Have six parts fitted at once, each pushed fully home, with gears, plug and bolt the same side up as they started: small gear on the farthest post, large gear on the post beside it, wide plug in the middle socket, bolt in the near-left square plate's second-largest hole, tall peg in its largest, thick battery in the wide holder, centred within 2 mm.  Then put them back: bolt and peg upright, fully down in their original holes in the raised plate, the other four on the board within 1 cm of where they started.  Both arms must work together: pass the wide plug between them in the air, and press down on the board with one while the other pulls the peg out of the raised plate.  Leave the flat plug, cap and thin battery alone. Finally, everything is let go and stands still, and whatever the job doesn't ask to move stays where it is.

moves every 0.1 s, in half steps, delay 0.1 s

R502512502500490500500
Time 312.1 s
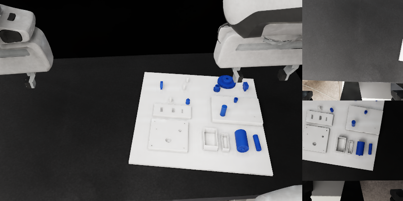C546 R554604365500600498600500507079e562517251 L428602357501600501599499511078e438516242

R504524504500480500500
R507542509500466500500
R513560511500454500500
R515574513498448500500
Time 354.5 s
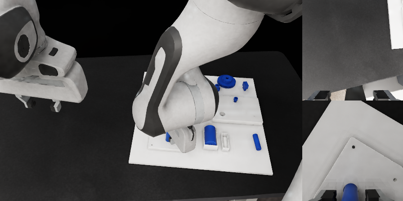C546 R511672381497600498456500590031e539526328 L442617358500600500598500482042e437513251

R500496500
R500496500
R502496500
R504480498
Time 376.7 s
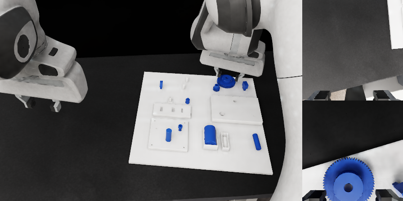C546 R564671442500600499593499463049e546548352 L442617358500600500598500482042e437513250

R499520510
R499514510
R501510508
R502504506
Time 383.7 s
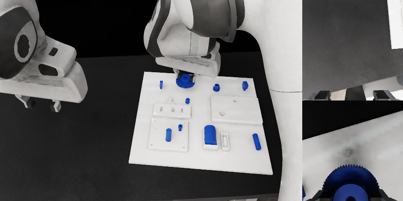C546 R527665434501600500593499463033e532542343 L442617358500600500598500482042e437513250

hold
R500506502
R500514506
R497522510
R497530514502498500490
R497526514
R497522512
R497514512
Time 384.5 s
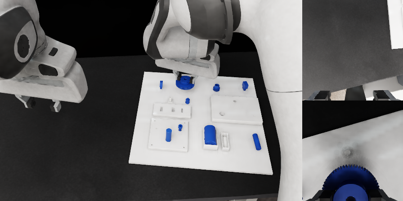C546 R527668435502600499593498463033e532543344 L442617358500600500598500482042e437513250

R497510510
R497506510
R497506508
R497508508
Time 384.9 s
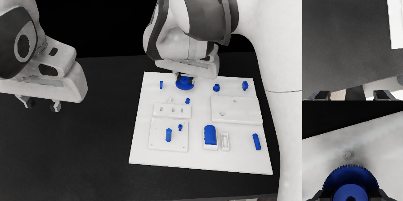C546 R527668436502600500593498463033e532544344 L442617358500600500598500482042e437513250

R498508504
R500506504
hold
hold
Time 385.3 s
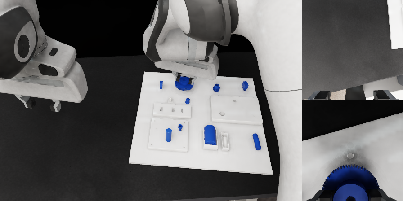C546 R527669436501600500593499463033e532544345 L442617358500600500598500482042e437513250

hold
hold
R498498498
R498498498
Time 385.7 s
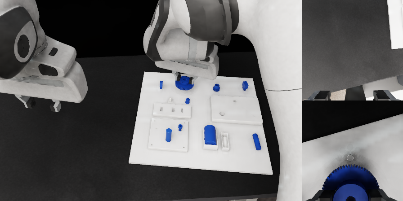C546 R527669437501600501593499464033e532545345 L442617358500600500598500482042e437513250

hold
hold
hold
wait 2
R498500498
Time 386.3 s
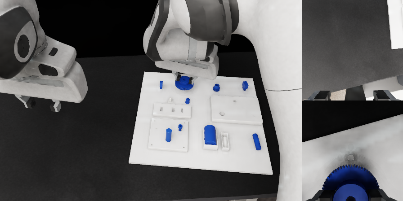C546 R527669437501600501593499464033e532545345 L442617358500600500598500482042e437513250

R498504498
R498506498
R500510500
R500512500
R500516500
R502520500
R502524502
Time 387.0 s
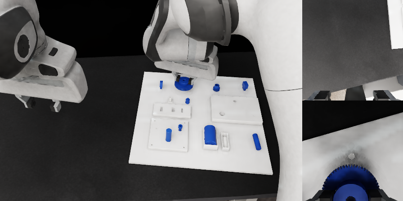C546 R527670436501600500593499464033e532545345 L442617358500600500598500482042e437513250

R502526502
R502528502
R500530502
R500530502
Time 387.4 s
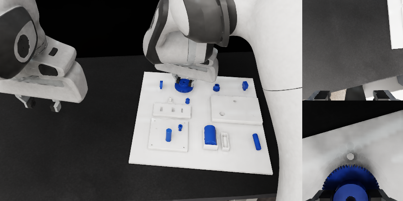C546 R527672436501600501593500464033e532546346 L442617358500600500598500482042e437513250

R500526502
R500520502
R500514502
R500512502
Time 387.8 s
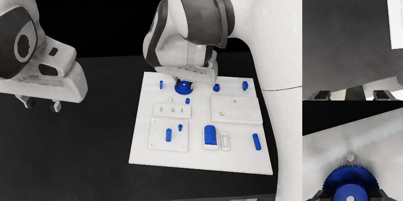C546 R527674436501600500593499464033e531547347 L442617358500600500598500482042e437513250

R500512502
R500512502
R500512502
R500512502
R500504500
R500496500
R500496500500500500515
R500496500500500500515
R500496500500500500514
R500496500
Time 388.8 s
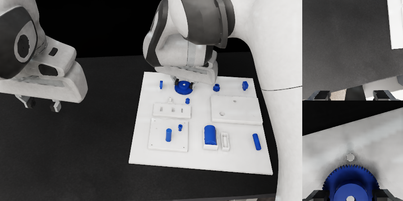C546 R527674436501600500593500464047e532547347 L442617358500600500598500482042e437513250

R502496500
R502496500
R502496500
R500496500
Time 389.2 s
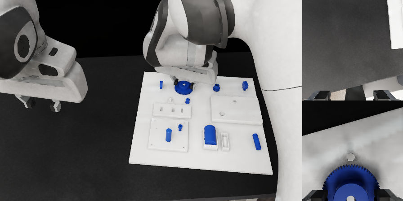C546 R527674436500600501593500464046e532547346 L442617358500600500598500482042e437513250

R500496500
R500480496
R500466494
R501446492
R503428490
R524420480
R544418471
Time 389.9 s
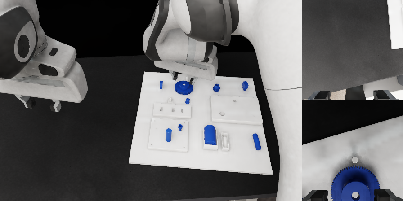C546 R526667438499600502593502463046e533544345 L442617358500600500598500482042e437513250

R573440458
R590462449496498496500
R595480445494498496500
R590490449496500496500
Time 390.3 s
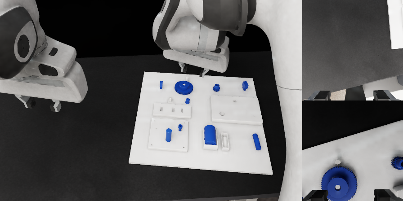C546 R538661434499600501593501463046e538538341 L442617358500600500598500482042e437513250

R580492456
R565492461
R553492464
R543490467
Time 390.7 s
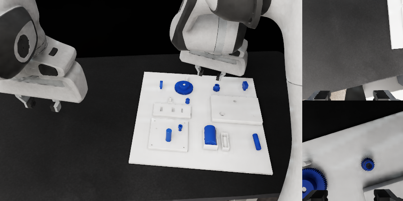C546 R548661432499600500592501462046e541536341 L442617358500600500598500482042e437513250

R528488472
R522494480500498496488
R517498483500498496488
R517504485
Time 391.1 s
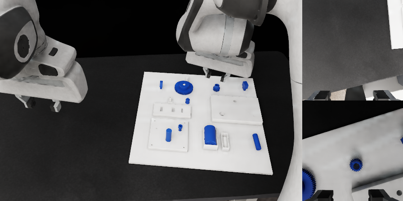C546 R551661430499600500592501462030e543535341 L442617358500600500598500482042e437513250

R519508485500498496506
R519512487
R519516489
R515514491
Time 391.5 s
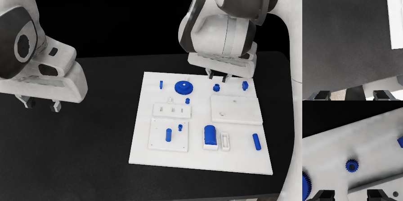C546 R553662430499600500593501462032e543535341 L442617358500600500598500482042e437513250

R511512493
R507512492
R505510492
R502510494
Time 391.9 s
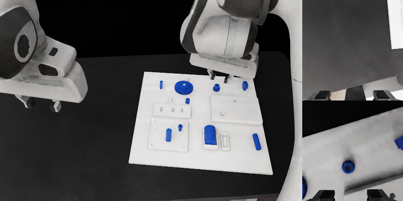C546 R553663429500600500593500462032e543535341 L442617358500600500598500482042e437513250

R502506496
R502502498
hold
hold
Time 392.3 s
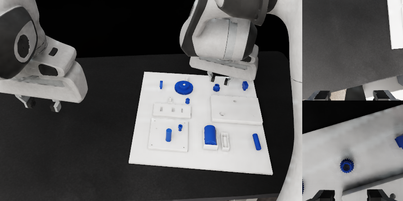C546 R554664429501600500593499463032e543536341 L442617358500600500598500482042e437513250

hold
R501514510
R503526518
R502530520
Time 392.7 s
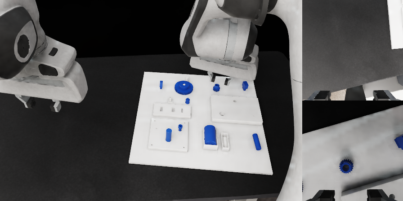C546 R554665429501600500593499463032e543537342 L442617358500600500598500482042e437513250

R502534528
R500534530
R498532532
R498526530
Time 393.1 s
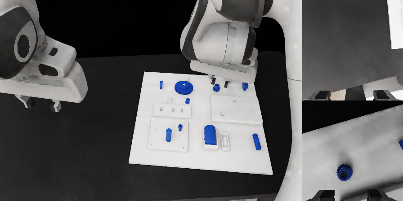C546 R555668431501600500593499463032e543539345 L442617358500600500598500482042e437513250

R496524526
R496522524
R494516520
R495516518
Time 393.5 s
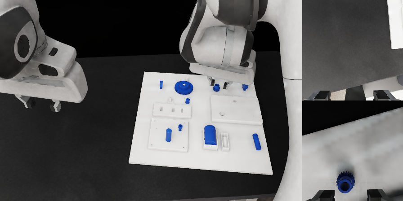C546 R555672432502600500593498463032e543542347 L442617358500600500598500482042e437513250

R495518518
R495514518
R495510516
R497506516
